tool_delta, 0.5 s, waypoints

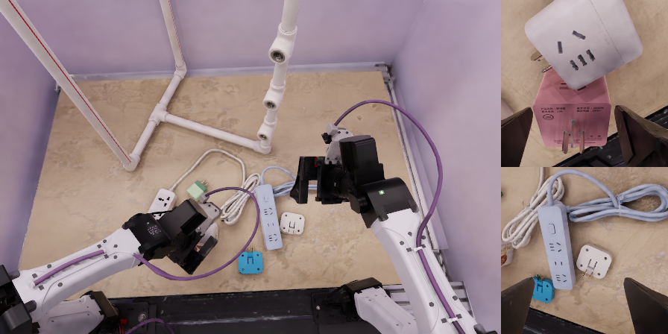R 143 730 269, -36 80 48, 93 33 16, 88. L -172 862 152, 15 97 19, 77 0 -63, 84. Camera 909, 0 91 41, 100 0 0

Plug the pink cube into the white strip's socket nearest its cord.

R500500500500500500500 L498499504499500499499
